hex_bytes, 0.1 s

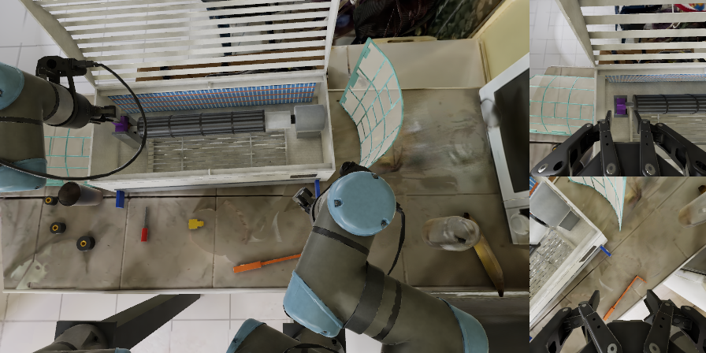R 93 658 43, 0 100 0, 74 0 -67, 87. L -421 663 292, -1 97 26, 100 0 4, 45. Camera 852, -5 98 21, 100 5 0

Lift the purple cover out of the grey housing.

8008008008008008000018017FD8688008008007CD
